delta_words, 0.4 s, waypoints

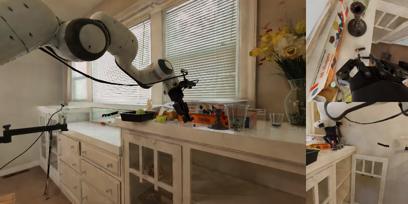R 169 118 750, 35 91 -24, -53 -2 -85, 42. Camera 152, 0 4 100, 100 1 0

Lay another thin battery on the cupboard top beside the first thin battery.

R right 11 down 14 away 12 tipaway 2 ccw 1 tipright 1 close 40
